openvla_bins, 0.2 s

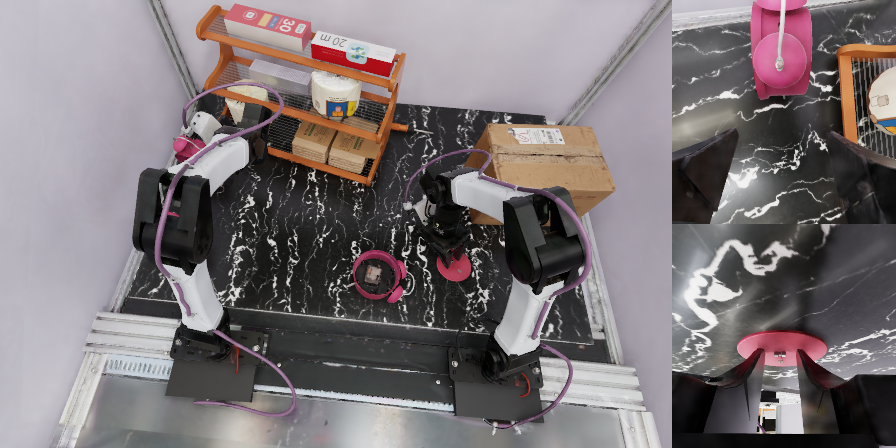R 288 86 934, 11 60 80, 80 -52 28, 28. L -282 -163 936, -71 -13 69, 39 -89 23, 85. Camera 882, 1 -45 -89

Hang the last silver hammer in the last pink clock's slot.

129 129 128 127 129 127 0 134 131 123 126 130 132 131
